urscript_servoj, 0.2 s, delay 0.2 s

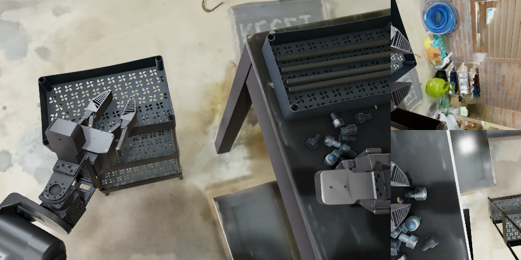R joints -49 -95 73 -158 -11 62 40, 267 -302 777, 21 6 -98, 98 -5 21, 25. L joints 9 32 -19 -124 29 23 10, 481 109 789, 88 -40 -26, -40 -92 5, 42. Camera 147 -4 1467, 35 -4 -94, -12 -99 0
servoj([-0.8571, -1.6586, 1.2786, -2.7562, -0.1961, 1.0859, 0.6956]) # right
rq_move(187) # right
servoj([0.1521, 0.5614, -0.3396, -2.1571, 0.5131, 0.3978, 0.1724]) # left
rq_move(142) # left

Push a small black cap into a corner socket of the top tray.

servoj([-0.8275, -1.6175, 1.3062, -2.7172, -0.1675, 1.0863, 0.6675]) # right
rq_move(255) # right
rq_move(141) # left
